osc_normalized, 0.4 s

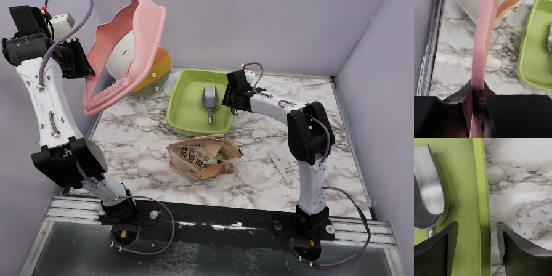R 485 -47 83, 76 5 -65, -10 -98 -18, 52. L 337 423 344, 76 1 -65, 18 -97 19, 9. Camera -184 27 827, 54 3 -84, 7 -100 1

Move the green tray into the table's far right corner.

[-0.001, 0.000, -0.006, 0.007, -0.006, 0.011, 0.75, 0.000, 0.000, 0.000, 0.000, 0.000, 0.000, 1.00]
